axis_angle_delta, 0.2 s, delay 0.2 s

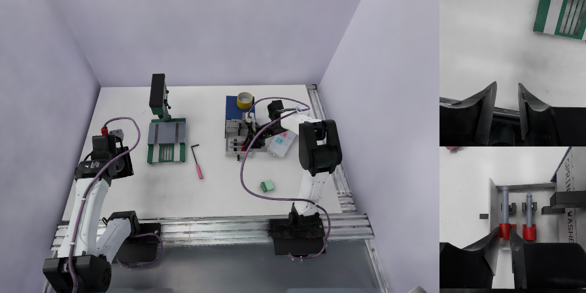R 343 -138 69, -1 84 -55, 99 -7 -13, 15. L 198 325 152, 55 11 -83, 18 -98 -1, 33. Camera -184 -2 954, 51 -2 -86, -3 -100 1

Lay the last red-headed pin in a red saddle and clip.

right position: 0.3 -0.4 -0.6; rotation: -0.90 0.11 0.41 1.3; gripper: 0.0
left position: 0.0 0.0 0.0; gripper: 3.4
